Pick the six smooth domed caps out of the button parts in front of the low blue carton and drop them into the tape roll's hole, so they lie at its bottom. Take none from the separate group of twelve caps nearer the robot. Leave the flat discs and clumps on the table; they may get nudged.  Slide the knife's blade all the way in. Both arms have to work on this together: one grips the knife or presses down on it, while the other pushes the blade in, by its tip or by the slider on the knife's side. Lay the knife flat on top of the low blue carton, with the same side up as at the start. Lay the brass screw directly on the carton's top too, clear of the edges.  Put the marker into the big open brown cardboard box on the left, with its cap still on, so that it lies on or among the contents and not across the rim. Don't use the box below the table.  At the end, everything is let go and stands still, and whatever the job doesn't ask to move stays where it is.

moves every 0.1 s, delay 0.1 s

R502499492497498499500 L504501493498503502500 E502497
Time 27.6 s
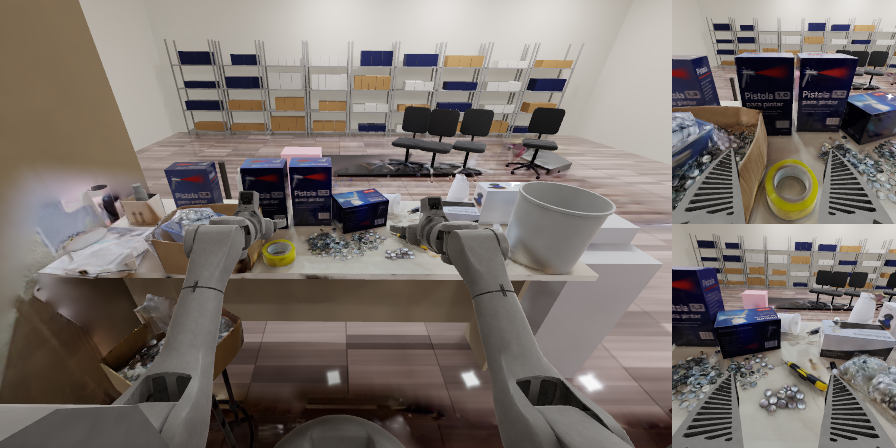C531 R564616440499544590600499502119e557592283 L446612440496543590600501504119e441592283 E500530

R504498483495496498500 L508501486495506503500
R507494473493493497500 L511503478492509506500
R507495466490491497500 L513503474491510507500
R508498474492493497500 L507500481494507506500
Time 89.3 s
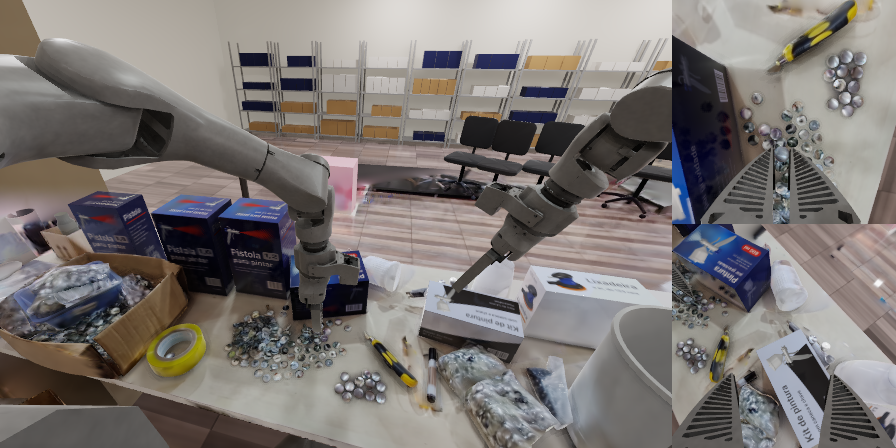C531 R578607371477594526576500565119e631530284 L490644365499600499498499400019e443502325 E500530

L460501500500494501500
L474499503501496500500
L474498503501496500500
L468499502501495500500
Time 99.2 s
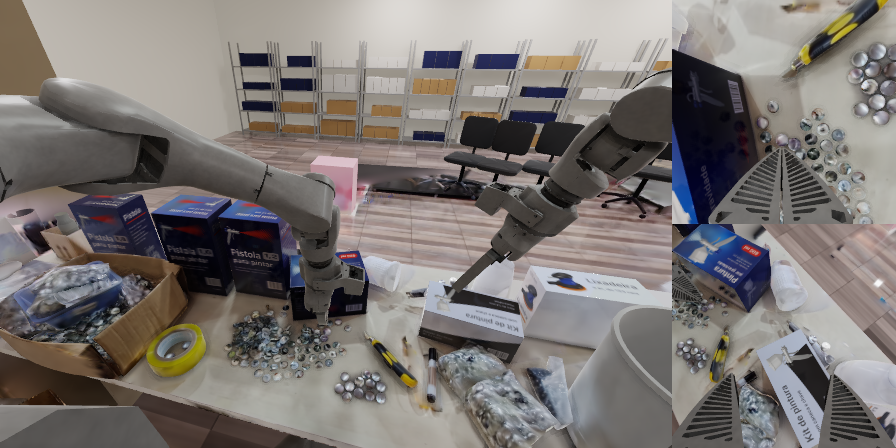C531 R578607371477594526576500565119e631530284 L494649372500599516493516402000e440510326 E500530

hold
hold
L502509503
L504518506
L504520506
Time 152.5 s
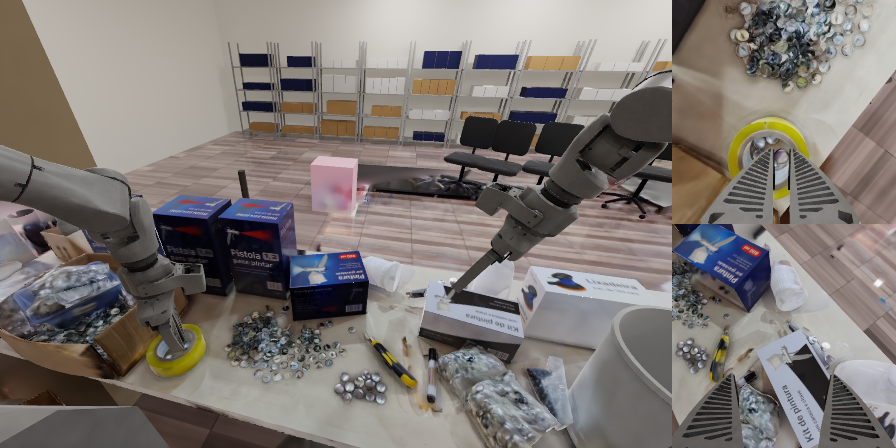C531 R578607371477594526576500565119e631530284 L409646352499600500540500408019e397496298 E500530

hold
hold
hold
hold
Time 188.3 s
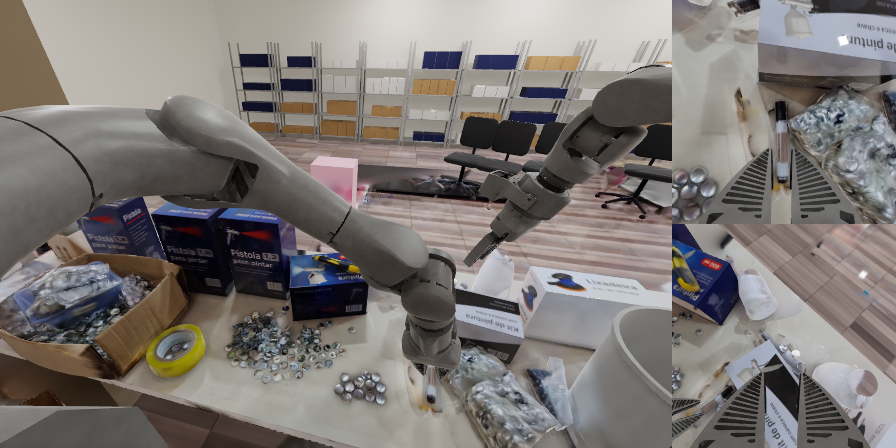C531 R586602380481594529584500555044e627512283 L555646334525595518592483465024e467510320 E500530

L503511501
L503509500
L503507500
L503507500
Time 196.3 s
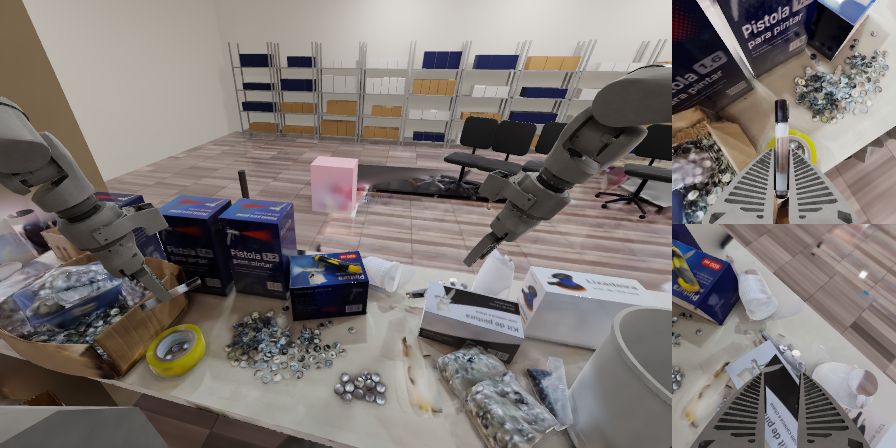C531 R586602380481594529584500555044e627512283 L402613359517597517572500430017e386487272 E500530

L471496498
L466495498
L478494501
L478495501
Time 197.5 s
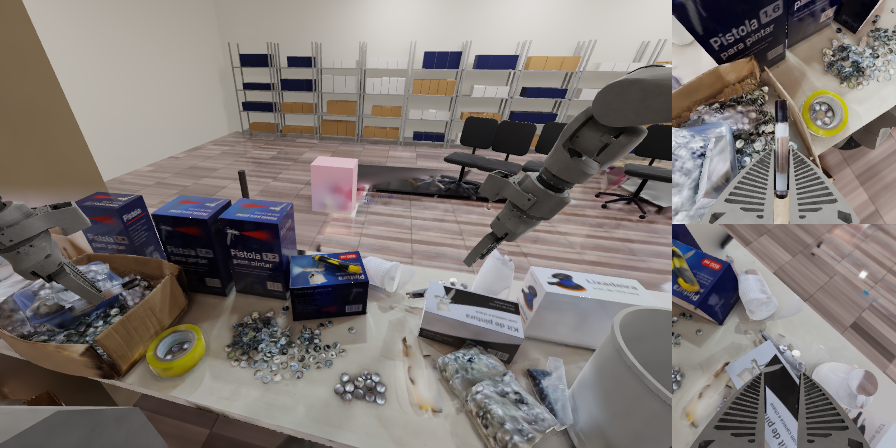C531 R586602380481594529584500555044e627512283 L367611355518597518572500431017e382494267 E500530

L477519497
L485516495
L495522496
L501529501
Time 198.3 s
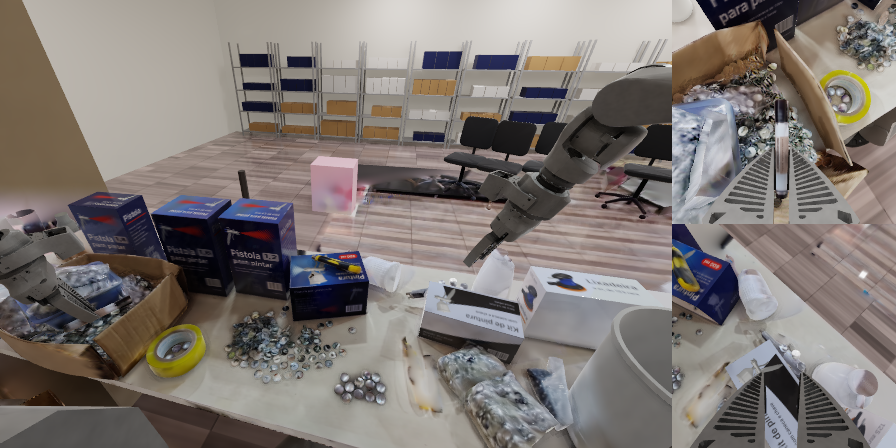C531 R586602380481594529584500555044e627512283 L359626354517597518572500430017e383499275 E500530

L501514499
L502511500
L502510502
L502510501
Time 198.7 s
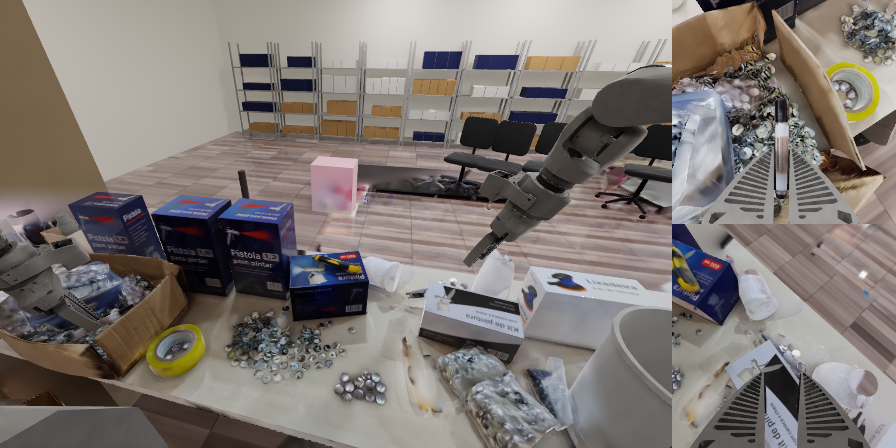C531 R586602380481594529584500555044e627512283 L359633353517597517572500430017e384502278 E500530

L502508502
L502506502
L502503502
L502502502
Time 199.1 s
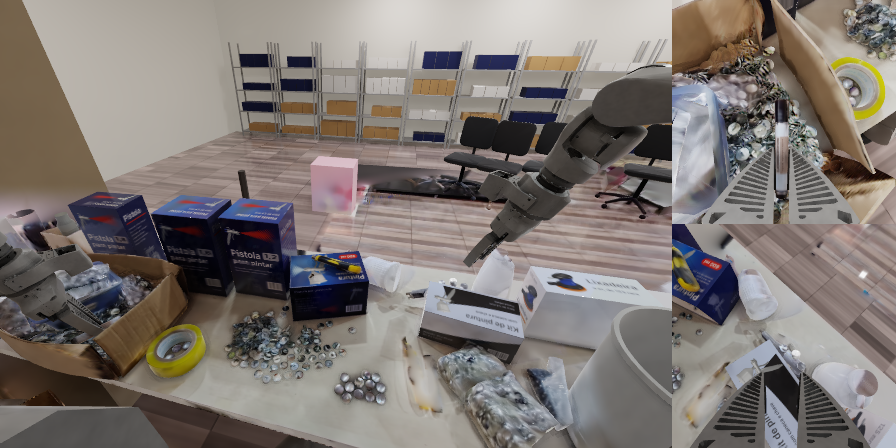C531 R586602380481594529584500555044e627512283 L359635353517597517572500430017e385504280 E500530

L503502503
L503503503
L503504504
L502502503501500500514
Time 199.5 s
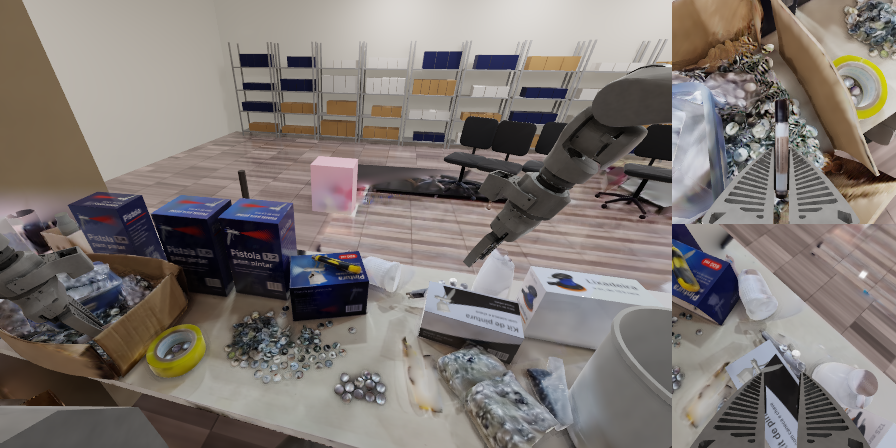C531 R586602380481594529584500555044e627512283 L359637353517597517572500430017e385504280 E500530

L502500502500501500510
L501499501500500499506
L501499501
L503499502
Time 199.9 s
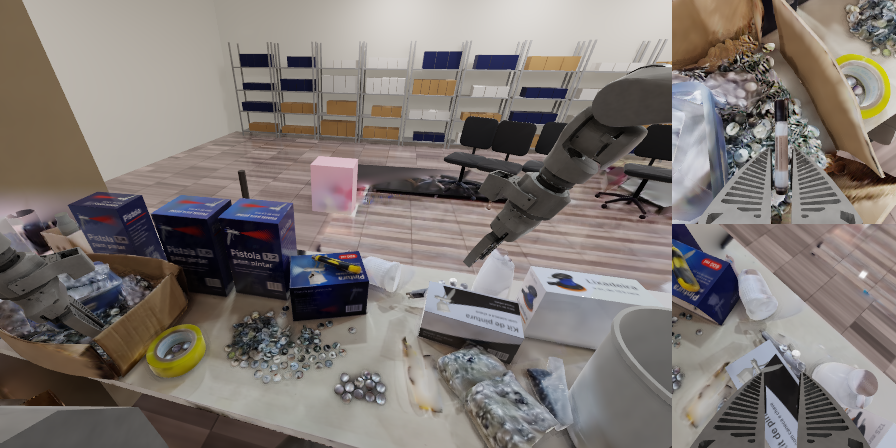C531 R586602380481594529584500555044e627512283 L359638353517597517572500430026e385505281 E500530

L503498502
L502499501
L501499501
hold
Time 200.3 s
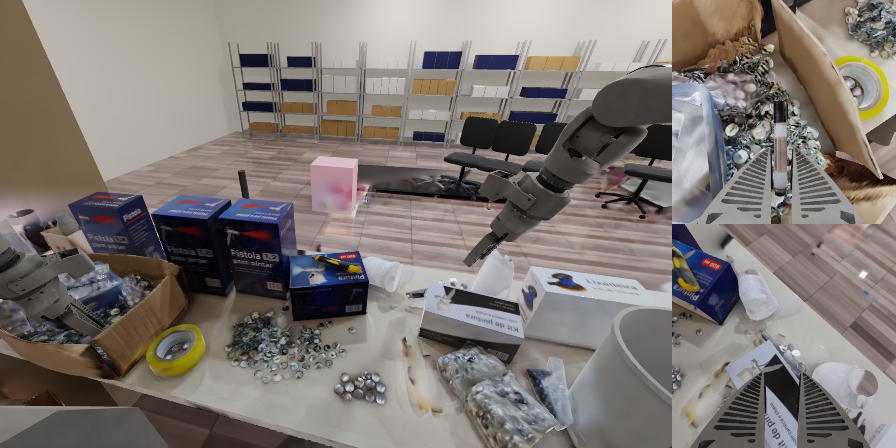C531 R586602380481594529584500555044e627512283 L360637353517597517572500430026e385504281 E500530

hold
L500489501
L500478501
L498463500
L499452501
L499446505
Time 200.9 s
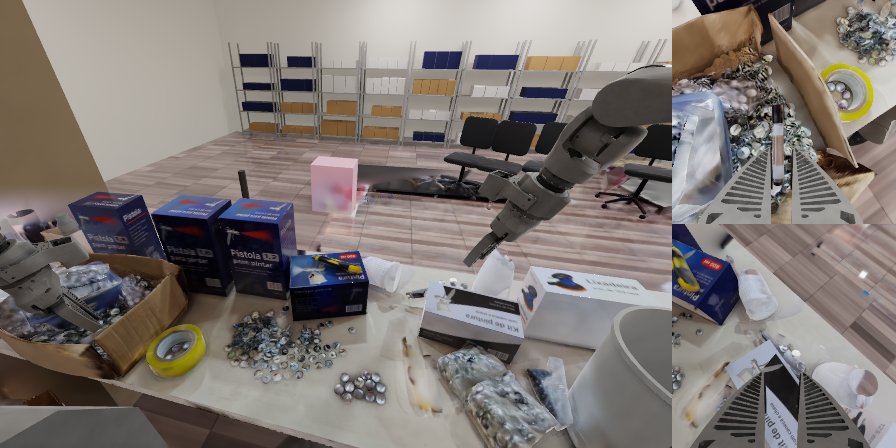C531 R586602380481594529584500555044e627512283 L360625352518597516571498430026e384499275 E500530

L499446506
L499459505
L498470504
L498486501
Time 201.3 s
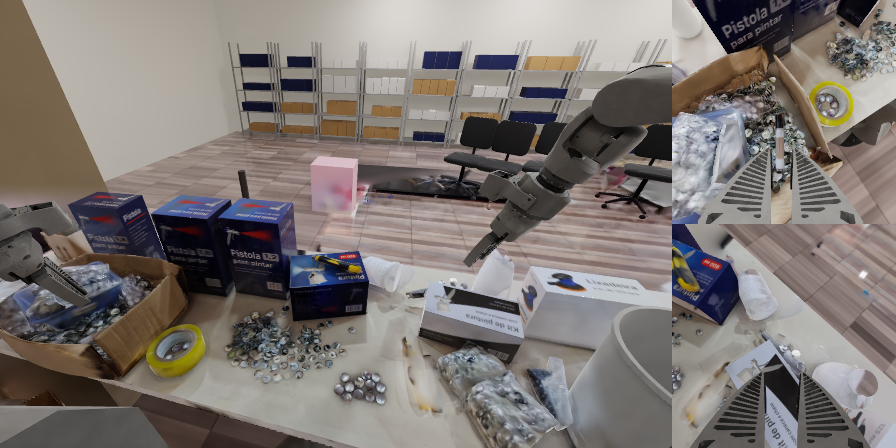C531 R586602380481594529584500555044e627512283 L360609353518597517571499430026e383494269 E500530

L498496500
L498501498
L497501498
L497502498
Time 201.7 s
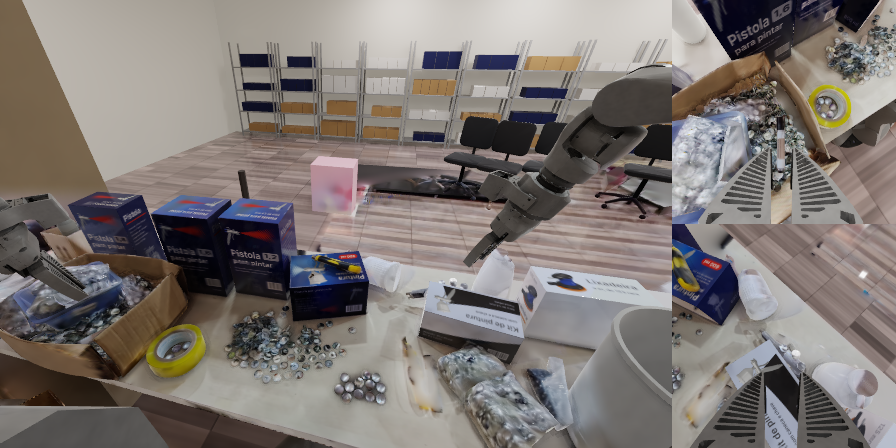C531 R586602380481594529584500555044e627512283 L360607354518597518571499430026e383493268 E500530

L497502498
L498501498
hold
hold
hold
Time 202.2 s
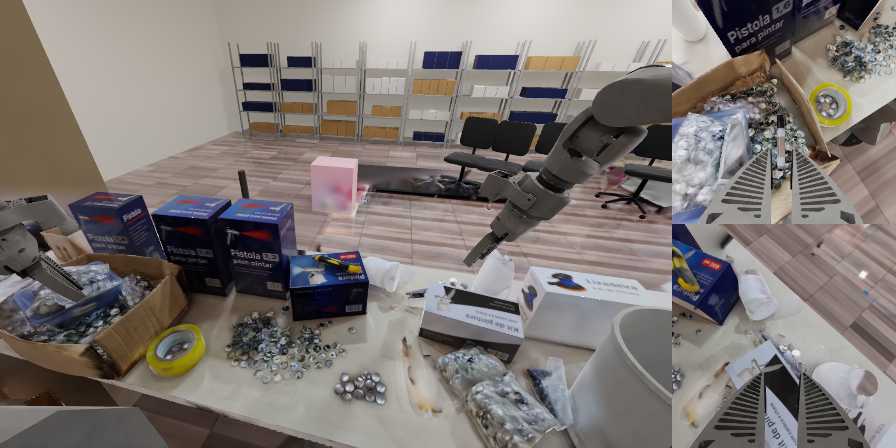C531 R586602380481594529584500555044e627512283 L360607354518597518572500430026e383493268 E500530

hold
hold
hold
hold
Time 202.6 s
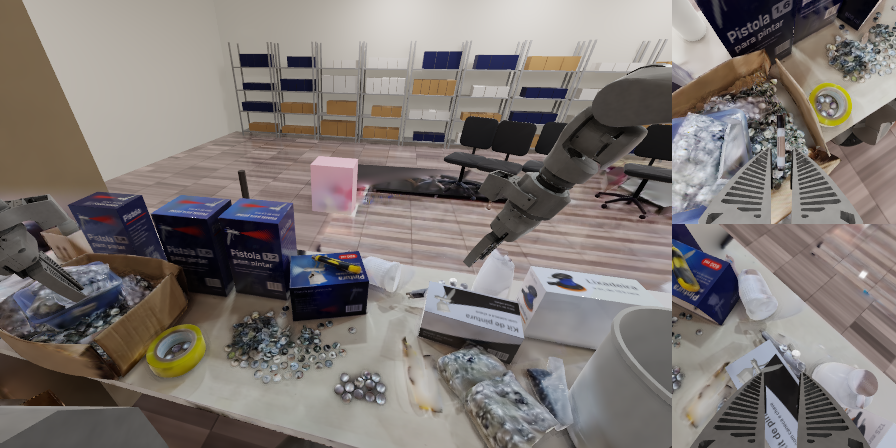C531 R586602380481594529584500555044e627512283 L360607354518597517572500430026e383493268 E500530

hold
hold
hold
hold
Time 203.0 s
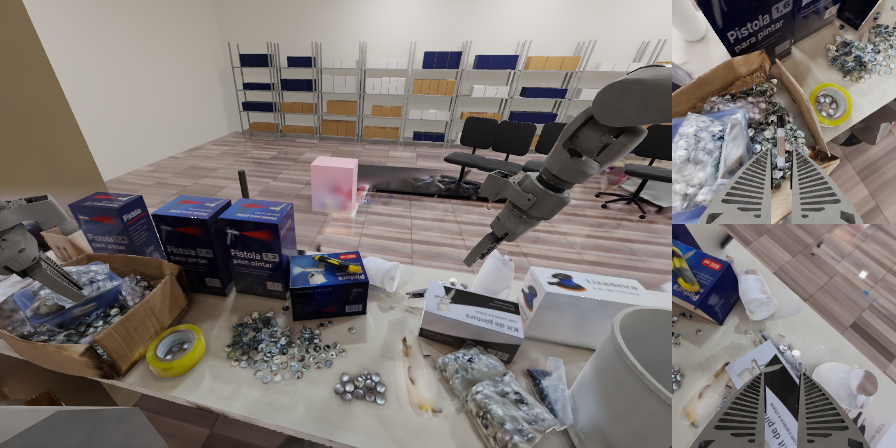C531 R586602380481594529584500555044e627512283 L360607354518597517572500430026e383493268 E500530

hold
hold
hold
hold
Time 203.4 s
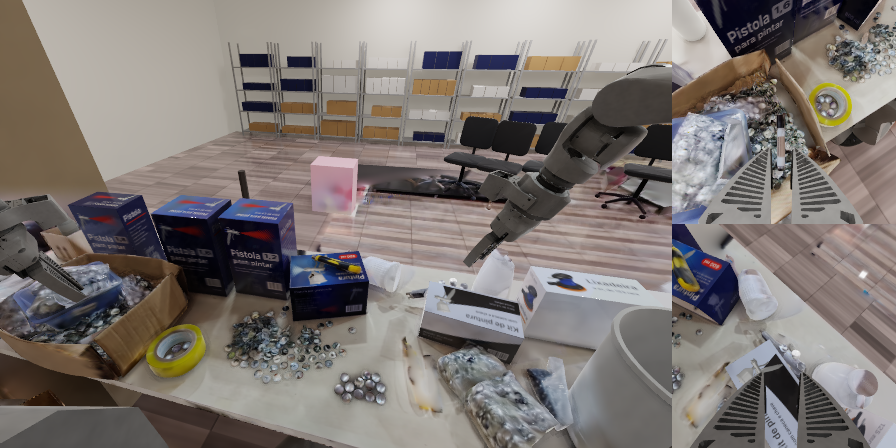C531 R586602380481594529584500555044e627512283 L360607354518597517572500430026e383493268 E500530

done
